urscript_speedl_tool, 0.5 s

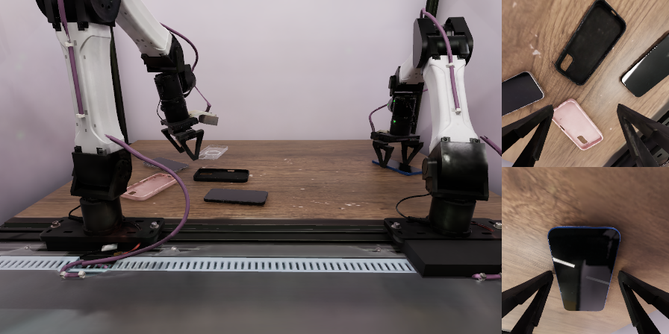R 445 289 892, -2 100 -4, 93 4 38, 88. L -167 215 762, 18 98 9, 54 -2 -84, 87. Camera 303, 0 32 95, 100 0 0

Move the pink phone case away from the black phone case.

speedl(in_tool([0.000, 0.000, 0.000, 0.00, 0.00, 0.00]), a=5) # right
rq_move(0) # right
speedl(in_tool([-0.089, -0.024, 0.003, 0.05, -0.20, -0.57]), a=5) # left
rq_move(0) # left
